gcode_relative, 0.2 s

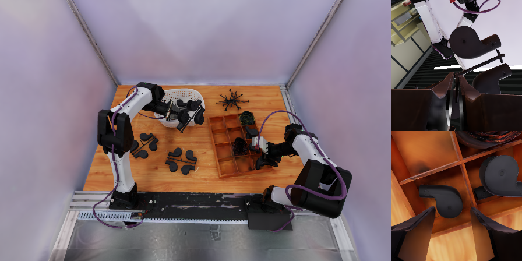R 206 -314 58, 12 49 -86, 99 -15 5, 50. L 304 57 262, -27 -94 -19, 82 -33 46, 4. Camera -110 -2 853, 51 3 -86, 2 -100 -2

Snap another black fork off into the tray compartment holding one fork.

T1 G91 G1 X8.5 Y22.2 Z33.3 A5.5 B-2.5 C-2.0 S51.3
T2 G91 G1 X0.0 Y0.0 Z0.0 A0.0 B0.0 C0.0 S0.0
